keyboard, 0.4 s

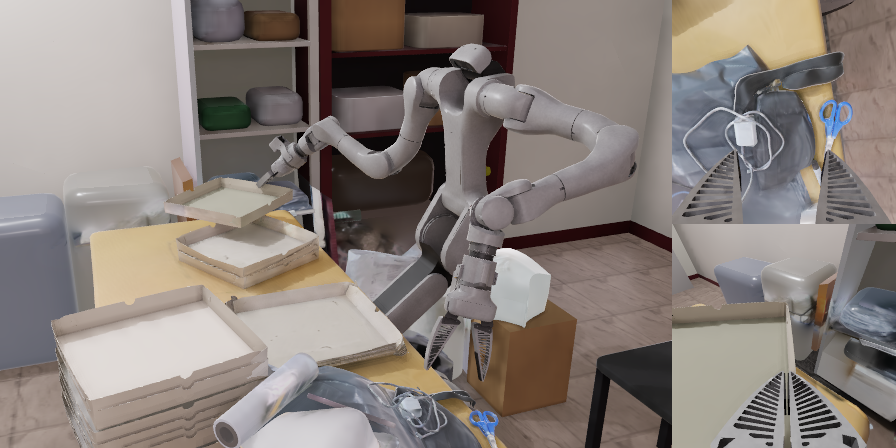R -290 770 2553, -67 64 36, 49 2 87, 3. L 246 778 1249, -22 92 -32, 97 25 6, 109. Camera 919, 0 34 94, 100 0 0

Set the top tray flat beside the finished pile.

R> d3 f43 w84 e14 x3 L> d55 f14 s64 k9 e2 l12
